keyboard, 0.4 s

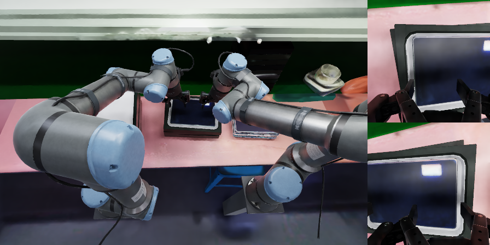R 143 807 532, -17 98 1, 98 17 -7, 71. L -17 807 545, 17 98 -2, 98 -17 -8, 71. Camera 943, 1 87 48, 100 -2 0

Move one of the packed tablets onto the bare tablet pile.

R> d1 f24 w2 x1 L> f23 q1 x1
